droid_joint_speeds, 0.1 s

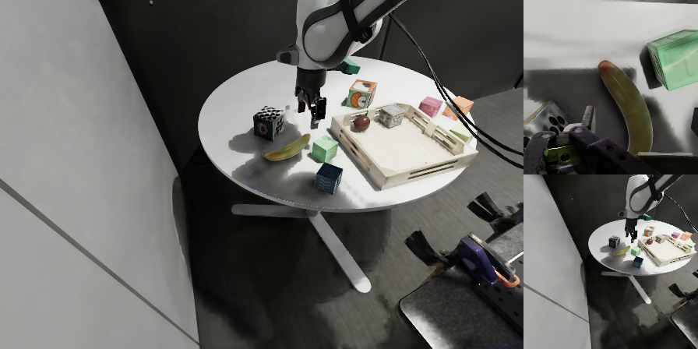R joints 2 40 14 -94 -12 134 -59, 668 166 107, 1 1 -100, -99 15 -1, 86. Camera 146 532 534, 65 -26 -71, -43 -90 -7

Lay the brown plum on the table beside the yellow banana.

[-0.02, -0.14, -0.32, -0.20, 0.26, 0.08, 1.08, 0.00]
